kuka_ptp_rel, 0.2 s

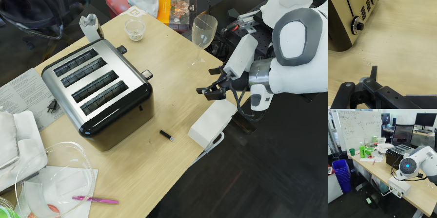R joints 56 32 -35 -135 -55 142 -34, 488 15 117, 24 -72 -65, -96 -29 -3, 87. Camera 831 204 632, -30 -34 -89, -75 66 1

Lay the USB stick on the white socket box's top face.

PTP_REL {A1 -12.13, A2 2.25, A3 7.85, A4 9.40, A5 9.58, A6 1.23, A7 -12.43}
GRIP(87.8)
